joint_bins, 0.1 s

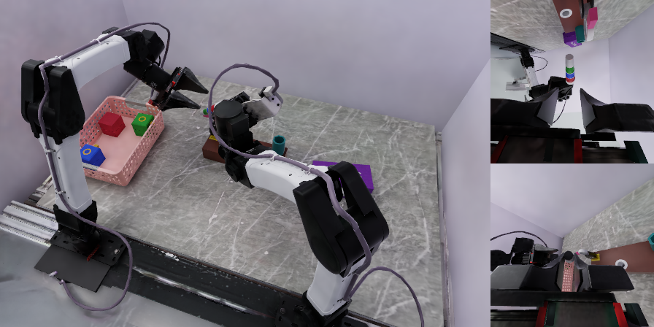R joints 52 95 61 28 37 54, 368 44 250, 96 26 -9, 11 -64 -76, 19. L joints -2 110 99 -70 54 -88, 376 132 240, 6 -82 -57, 98 -6 19, 48. Camera -211 -204 799, 59 21 -78, 33 -95 -1

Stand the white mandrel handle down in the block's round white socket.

128 128 128 128 129 129 0 128 128 128 128 128 128 142
